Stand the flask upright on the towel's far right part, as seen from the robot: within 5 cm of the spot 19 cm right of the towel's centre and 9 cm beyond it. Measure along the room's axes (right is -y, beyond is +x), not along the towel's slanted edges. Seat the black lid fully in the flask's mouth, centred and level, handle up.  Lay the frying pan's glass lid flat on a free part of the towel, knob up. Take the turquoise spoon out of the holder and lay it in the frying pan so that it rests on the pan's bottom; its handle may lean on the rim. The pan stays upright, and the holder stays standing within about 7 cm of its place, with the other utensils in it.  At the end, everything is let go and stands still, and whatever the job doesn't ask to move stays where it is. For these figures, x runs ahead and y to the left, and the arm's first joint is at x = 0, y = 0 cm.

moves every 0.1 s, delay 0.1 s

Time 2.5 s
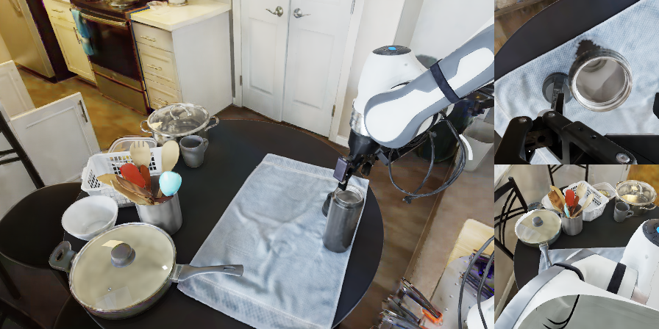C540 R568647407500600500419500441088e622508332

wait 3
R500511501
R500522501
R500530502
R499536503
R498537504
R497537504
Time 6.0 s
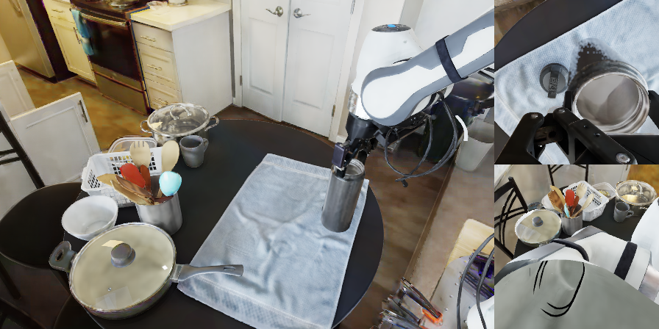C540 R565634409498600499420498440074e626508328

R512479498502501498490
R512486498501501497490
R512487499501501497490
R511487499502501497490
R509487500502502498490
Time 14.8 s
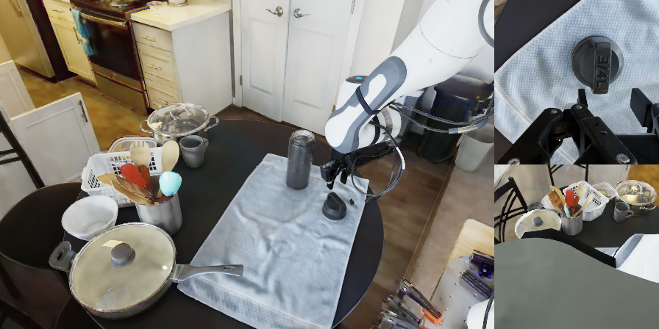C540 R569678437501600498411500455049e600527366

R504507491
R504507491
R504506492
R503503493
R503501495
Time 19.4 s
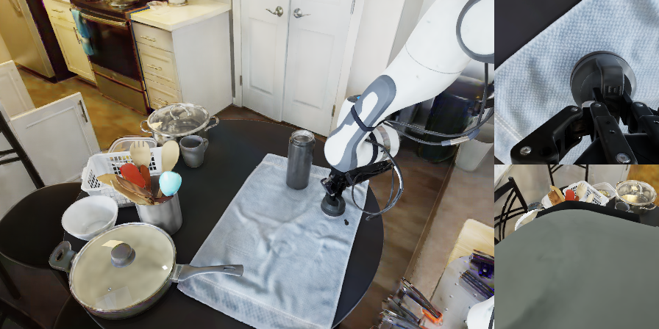C540 R567680437497600499412497453020e600529369

R498422509497496501490
R499422507497495501490
R497417510496494501490
R496411513496494501490
R494409515496494501490
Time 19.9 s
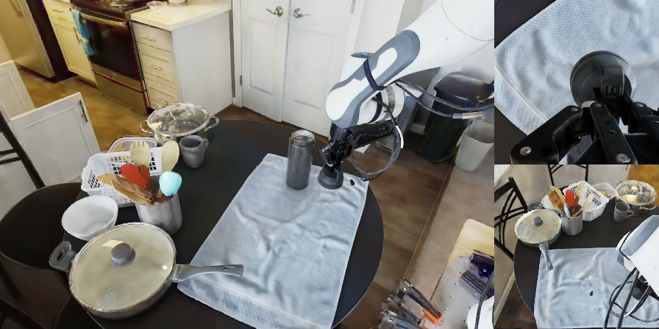C540 R564658442494600496414493449020e607521361

R493409516496494502490
R489428521496494501490
R485448526496495501490
R480465530496495501490
R483480523496496501490
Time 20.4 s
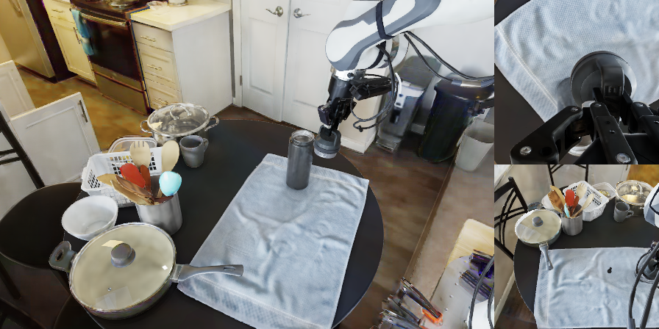C540 R559633451490599493419488443020e610518357

R479491527496497501490
R477498530496497501490
R475499533496497501490
R477498531496497501490
R480497528496498500490
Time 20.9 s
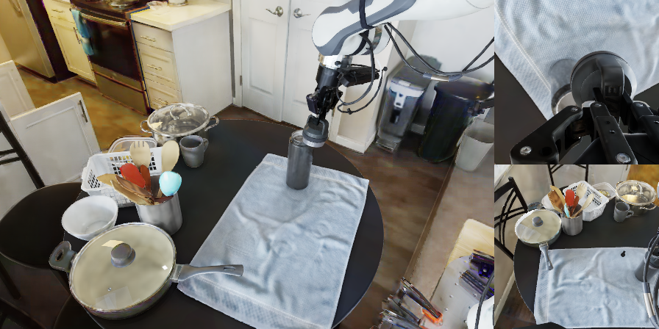C540 R551634461488599490422485440020e606524365

R483495523496498500490
R485493519497498500490
R488492515
R490492512
R492491510
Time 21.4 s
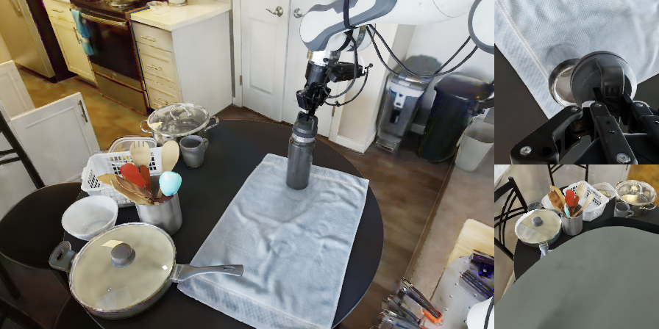C540 R545635469488599488423483438020e602531373

R493491508497499500490
R494491507
R494491507
R496492505
R497491503
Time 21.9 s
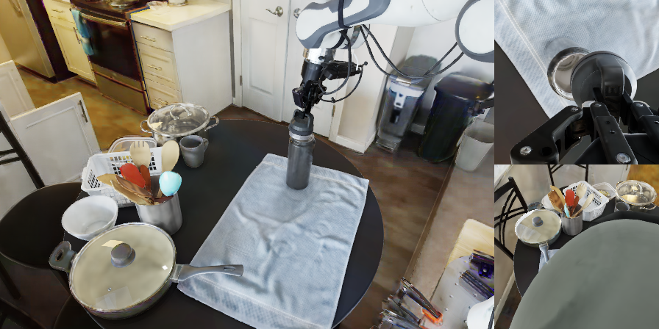C540 R543635472487598487424482438020e601534376

R498491500
R499490499
R500490498
R500490497
R501491498
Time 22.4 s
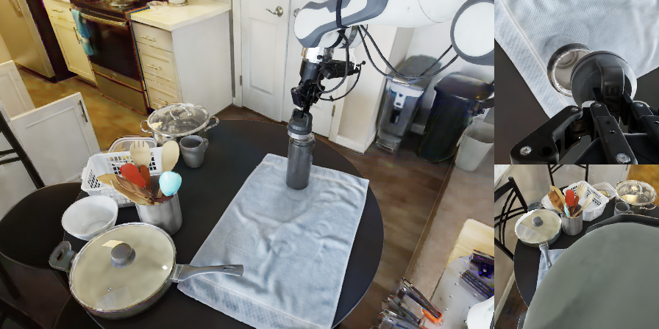C540 R542634472487598486424481438020e600535377

R501494499
R501497499
R501499499
hold
hold
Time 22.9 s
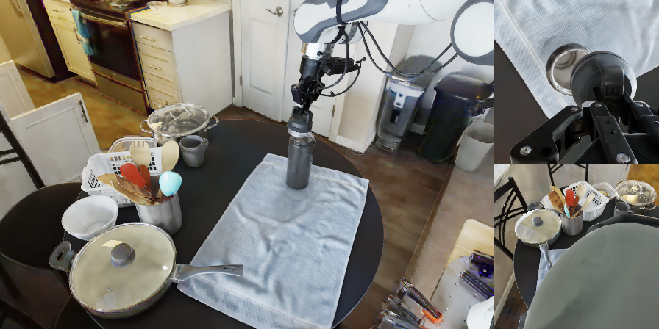C540 R542633472487598485424481438020e601536377

R507504506
R514508513
R515512514
R513515514
R508515511
R503515509
R502512509502497500490
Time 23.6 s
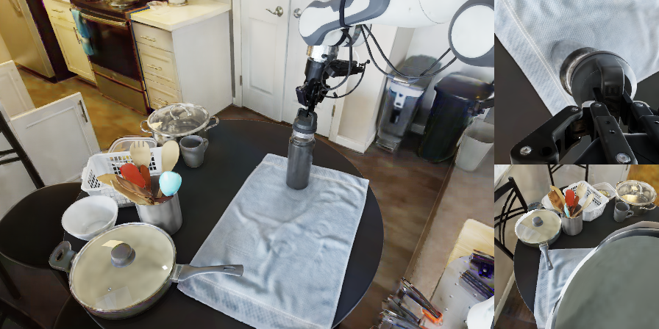C540 R547637475488598484422481440020e601537379

R502510511502497501490
R501509510505497499490
R500509508507498497490
R497511504510497494490
R497512500511497492490
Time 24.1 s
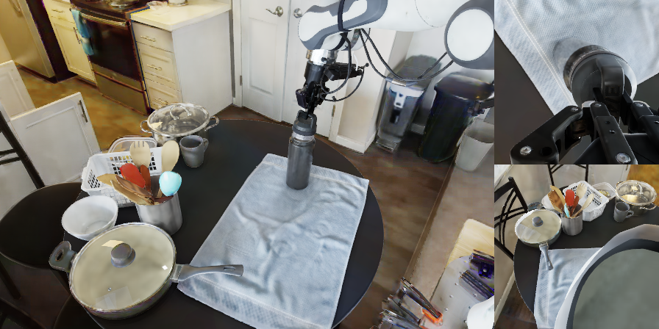C540 R546640477489599488423484439020e600538379

R498512496510498491490
R499510494509499492490
R502508495509500493490
R504507495509500494490
R504506494507500495490
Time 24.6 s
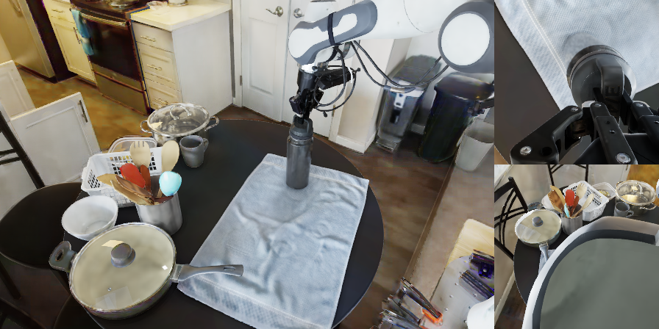C540 R544643477497600495422494437020e597538377

R504505493505500496490
R504505494504499497490
R504504495504499498490
R505504496504499498490
R504504496503499498490
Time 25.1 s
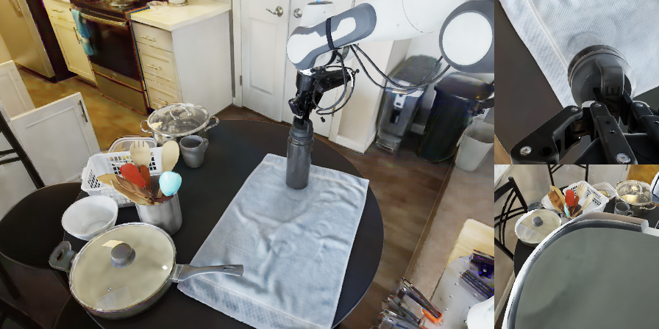C540 R545644476499600497422497437020e596537376

R504504496503499498490
R503503496503500498490
R503503497
R503503498
R503502500
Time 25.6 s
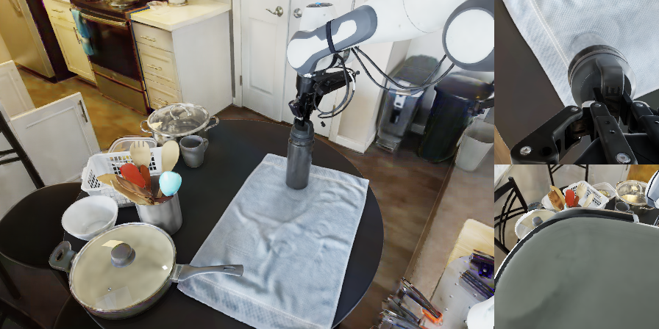C540 R545644475500600501422500437020e596535374

R503502500
R502502501
R502502501
R502502501
R501502501
R501502501
R501502501
R501502501
R501502501
R501502501
R501502501499499500530
R501502501499499500530
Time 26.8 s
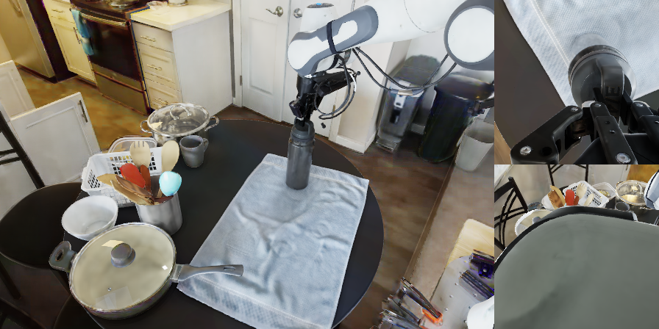C540 R545644475500600501422501437020e596535374

R501502501499499500530
R497499500499500501522
R494493501500499502513
R494493500
R494493500
